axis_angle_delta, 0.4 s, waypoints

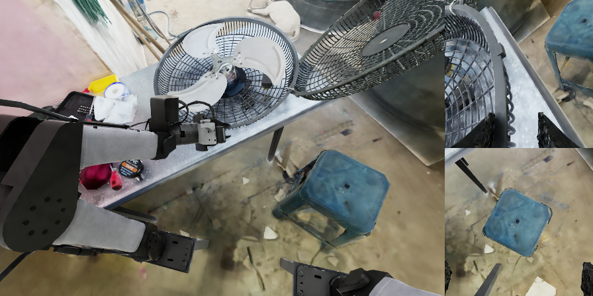R 276 -391 310, 48 2 -88, 1 -100 -1, 94. L 341 98 70, 46 -77 -44, -83 -20 -51, 32. Camera 57 -2 557, 42 18 -89, 20 -97 -10

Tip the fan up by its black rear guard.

right position: 0.0 0.0 0.0
left position: 1.5 -0.2 -1.0; rotation: 0.29 0.36 0.89 2.8; gripper: 3.2
